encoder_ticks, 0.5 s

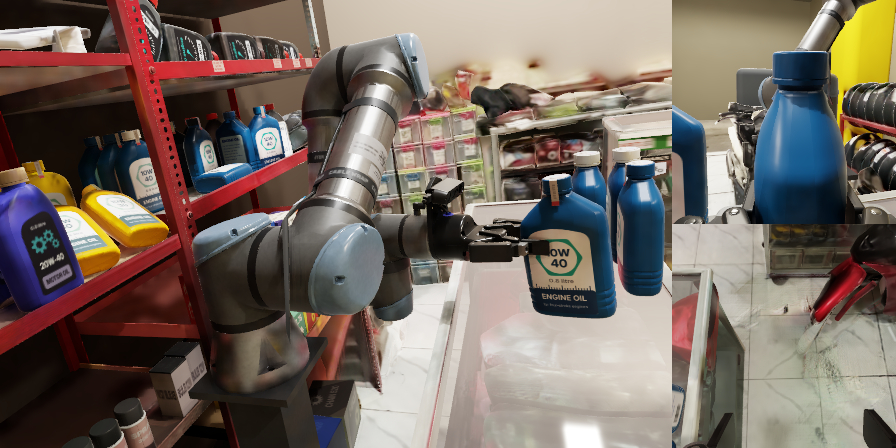R joints -73 -54 -112 -77 81 15, 376 -456 408, 46 -2 -89, -1 -100 2, 87. L joints -97 -146 -141 106 -7 0, 154 -32 129, -25 -97 0, -97 25 2, 55. Camera -551 8 391, 89 36 -28, 32 -93 -16
1220,1434,769,1166,2969,2220,87,945,385,443,3255,1963,2047,55

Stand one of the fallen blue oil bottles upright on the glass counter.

1220,1434,769,1166,2969,2220,87,945,370,448,3265,1963,2046,15
